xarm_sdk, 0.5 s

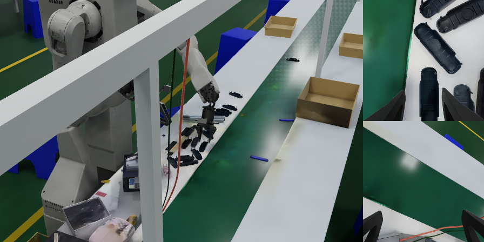R 453 -244 318, 79 1 -61, 32 -86 40, 89. L 468 92 51, 7 -46 -89, -99 -13 -1, 42. Camera 1150 -1560 1169, -38 78 -49, 90 44 0
right.set_servo_cartesian([452.7, -244.2, 317.8, 146.8, -42.9, 44.6])
right.set_gripper_position(844)
left.set_servo_cartesian([468.3, 91.8, 50.6, -179.6, -27.7, -82.5])
left.set_gripper_position(395)

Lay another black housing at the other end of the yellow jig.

right.set_servo_cartesian([452.7, -244.1, 317.8, 146.8, -42.8, 44.6])
left.set_servo_cartesian([464.9, 89.3, 43.8, -179.9, -27.5, -82.5])
left.set_gripper_position(407)
